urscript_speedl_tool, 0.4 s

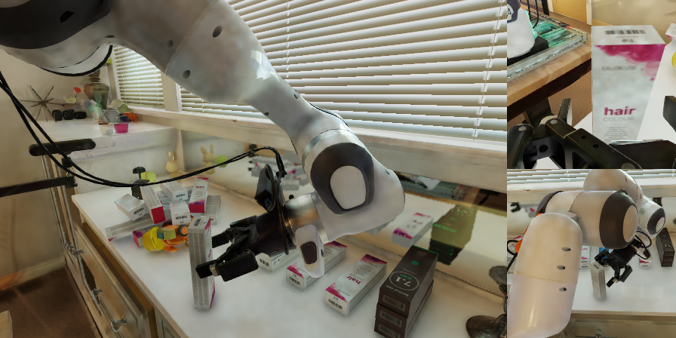R -95 293 441, -93 37 5, 6 1 100, 87. Camera 388, -1 28 96, 100 2 0

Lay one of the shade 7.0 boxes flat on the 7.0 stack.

speedl(in_tool([0.000, 0.001, 0.000, -0.01, 0.01, -0.01]), a=5)
rq_move(0)
